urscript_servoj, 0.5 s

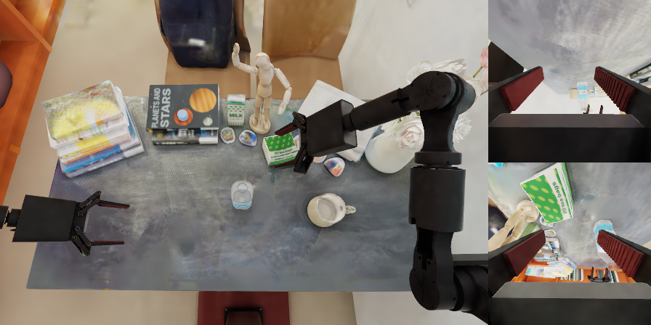R joints -55 94 120 -83 30 105 102, 556 -96 138, 8 53 -84, -100 5 -6, 85. L joints 71 92 -118 -93 -57 104 -105, 373 309 76, 0 -74 -67, 100 0 0, 85. Camera 303 1 764, 33 -1 -94, -1 -100 1
servoj([-0.9649, 1.6487, 2.0891, -1.4438, 0.5236, 1.8294, 1.7718]) # right
rq_move(0) # right
servoj([1.2410, 1.6004, -2.0648, -1.6180, -0.9865, 1.8090, -1.8247]) # left
rq_move(2) # left

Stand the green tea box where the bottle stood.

servoj([-0.6730, 1.6394, 2.3197, -0.9460, 0.0868, 1.7375, 1.4084]) # right
rq_move(0) # left
